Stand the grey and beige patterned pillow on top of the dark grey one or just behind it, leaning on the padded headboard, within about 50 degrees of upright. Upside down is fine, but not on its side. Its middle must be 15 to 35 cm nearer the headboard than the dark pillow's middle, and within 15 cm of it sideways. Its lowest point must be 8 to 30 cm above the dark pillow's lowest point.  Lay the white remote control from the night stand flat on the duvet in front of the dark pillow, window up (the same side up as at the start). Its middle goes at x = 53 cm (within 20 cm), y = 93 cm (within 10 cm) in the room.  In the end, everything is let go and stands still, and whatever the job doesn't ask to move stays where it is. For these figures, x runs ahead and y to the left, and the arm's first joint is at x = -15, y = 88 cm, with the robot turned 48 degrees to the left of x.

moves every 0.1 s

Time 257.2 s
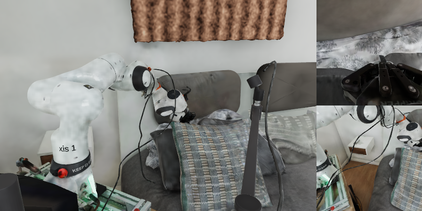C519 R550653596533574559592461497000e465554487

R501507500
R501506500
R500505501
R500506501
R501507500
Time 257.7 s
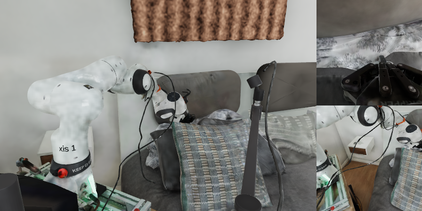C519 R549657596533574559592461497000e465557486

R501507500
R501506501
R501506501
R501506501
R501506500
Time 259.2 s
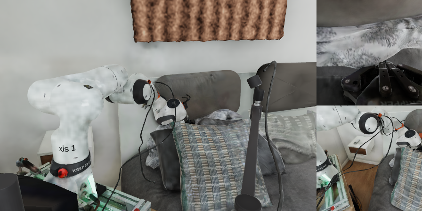C519 R550666596533574559592461497000e465567485

R500502499
hold
R500489500
R500479500
R499472499
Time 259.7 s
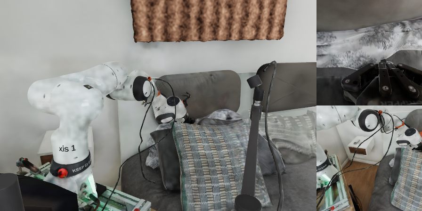C519 R550661597534573559592461497000e465562486

R499473498
R500477497
R499477498
R498476499
R498475498
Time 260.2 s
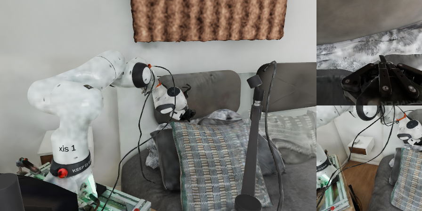C519 R550648597534573559592461497000e465549487

R499477501
R498479503
R498491505
R498500505
R500505505
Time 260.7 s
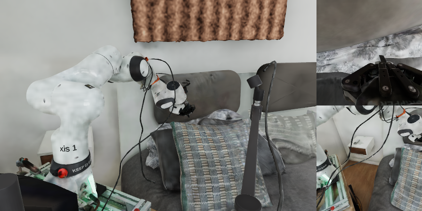C519 R549642599533574559592461497000e463545487

R500503507
R499501508
R500501505
R501501502
hold
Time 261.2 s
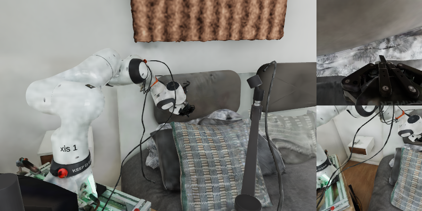C519 R549643601533574559592461497000e462548488

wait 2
R500503501
R500505501
R500508501
R500500500
R500500500
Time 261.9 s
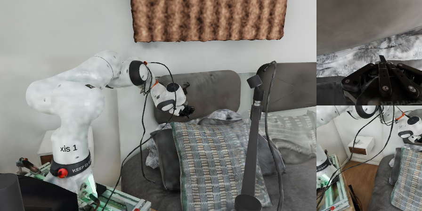C519 R549644601533574559592461497000e462550488

hold
hold
hold
R499489500
R499478500
R493475496
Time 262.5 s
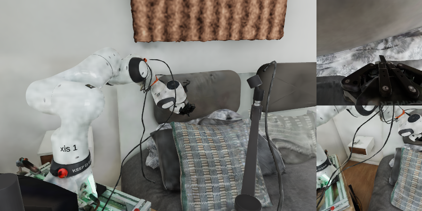C519 R549639601534574559592461497000e462545488

R485480494
R475491489
R471498484
R471501481
R474499482
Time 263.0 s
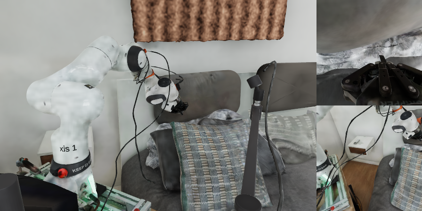C519 R536636595534574559592461496000e461532485

R473499482
R472500481
R484500488
R487500490
R483501491e516496487
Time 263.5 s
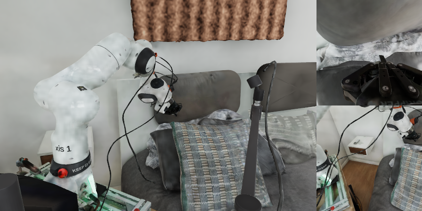C519 R526636589533574559592461496000e471527478

R479500489
R491500492
R497506496
R498510499
R498512499
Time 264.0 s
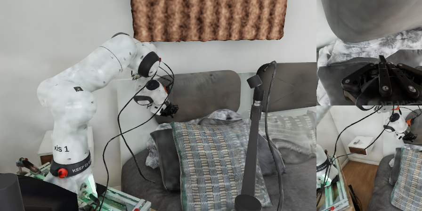C519 R522638586533574559592461497000e476528476

R500506499e498500501
R501503499e497497501
R499505499
R498508498
R500508499
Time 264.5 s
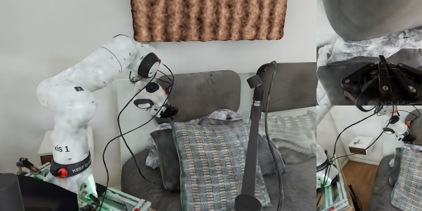C519 R521641586533574559592461497000e475529476

R501507499
R501503499
Re498497500
hold
hold
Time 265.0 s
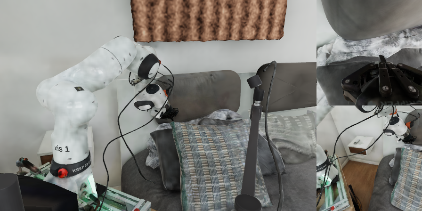C519 R522642586533573559592461496000e475530477

hold
hold
hold
hold
hold
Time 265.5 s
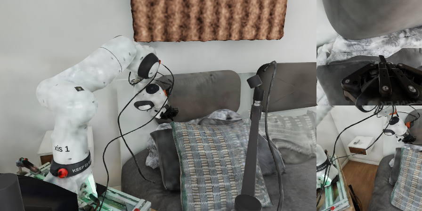C519 R522642586533574559592461497000e475530477

hold
R499503500
R500506500
R500508501
R501508502
R501507502
R501507501
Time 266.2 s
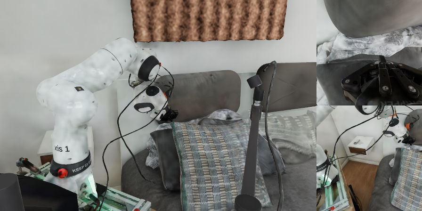C519 R521646585533574558592461497000e476532477

R501507501
R501507502
R501507502
R500507502
R500507501e498503502
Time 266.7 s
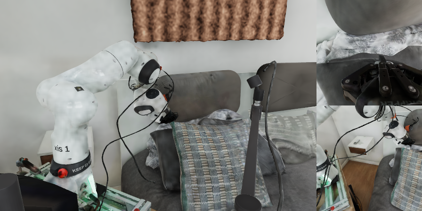C519 R521649585533574559592461497000e476535478

R501507501e498503503
R500508501
R500507501
R501507502
R501508502
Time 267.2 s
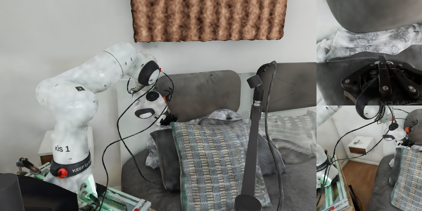C519 R521653585533574558592461497000e476538479

R501508501
R501507501
R501506502
R501507502e498504502
R501507502e497504503
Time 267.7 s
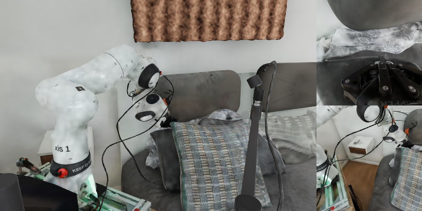C519 R522657586533574559592461497000e476541479

R499508501
R499508501
R501507501
R501507502
R501507501
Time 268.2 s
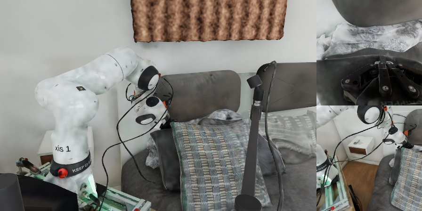C519 R521660585533574558592461497000e475543480

R501507502
R501508502
R501507502
R500507502
R500507501
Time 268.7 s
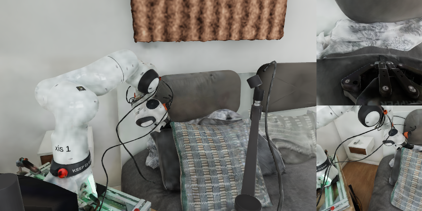C519 R521664585533574558592461497000e475547481

R500507501
R501507502e497504503
R501507502e496504503
R500508501
R499507501
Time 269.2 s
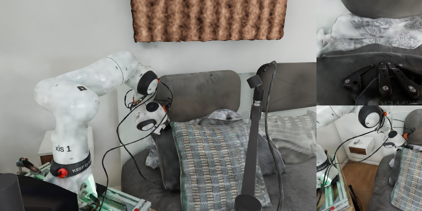C519 R521668585533574558592461497000e474549482

R501507502
R501508502
R500505502
R501501502
hold
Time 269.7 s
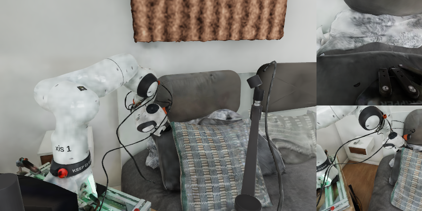C519 R521670586533574559592461497000e474551482

hold
hold
R500489500
R500477501
R499469499
R498472498
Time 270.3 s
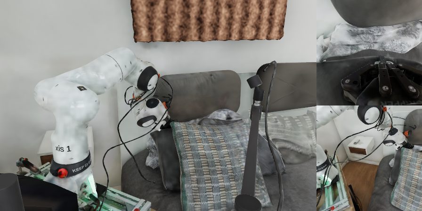C519 R522660586534573559592461496000e474543481

R499475497
R500474498
R500472498
R499473498
R498475499
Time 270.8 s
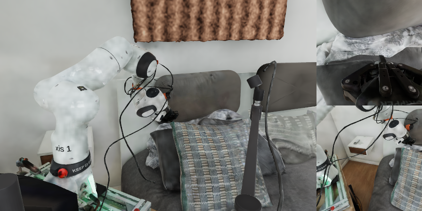C519 R522646586533573559592461496000e472531479

R498475500
R498487503
R498498505
R499506506
R500504507
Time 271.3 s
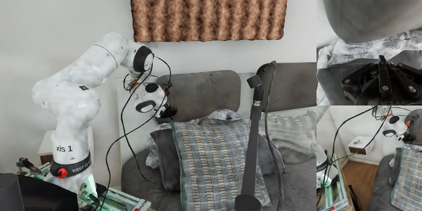C519 R521641588533574559592461497000e468527480

R499502507
R499503507
R499503504
R500502502
hold
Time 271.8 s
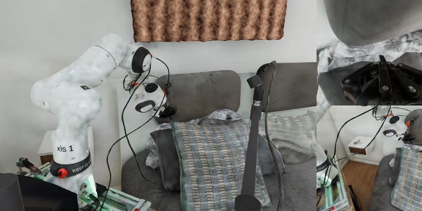C519 R520642591533574559592461497000e466529482

hold
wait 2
R500503500e505503498
R500505500e506506499
R501507501
R501507501
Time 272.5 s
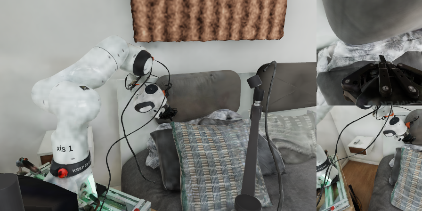C519 R520645590533574559592461497000e468531482

R500507501
R500506501
R500506500
R501507500
R501506501
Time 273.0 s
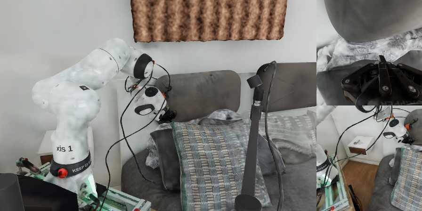C519 R520648590533574558592461497000e468534482

R501506501
R500506501
R500507501
R500507501
R500506501
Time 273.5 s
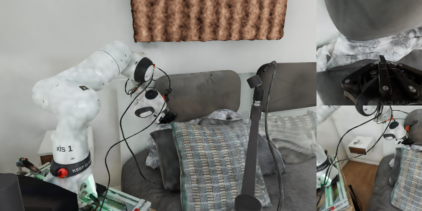C519 R520652590533574558592461497000e469538483

R500506500
R501506501
R501507501
R500506501
R500506501e499502501
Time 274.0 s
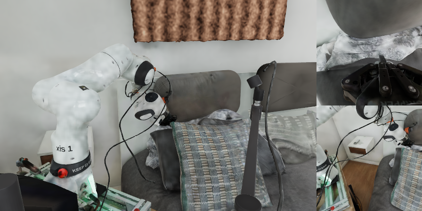C519 R520655590533574558592461497000e470540483

R500506501
R500508500
R500508500
R501505501
R500506501
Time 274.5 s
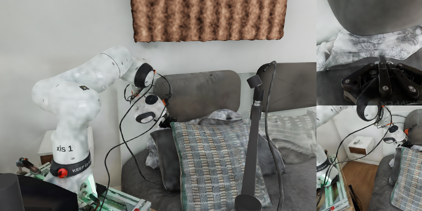C519 R520659590533574559592461497000e469543484

R500507501
R501507501
R501506501
R500506501
R500506501
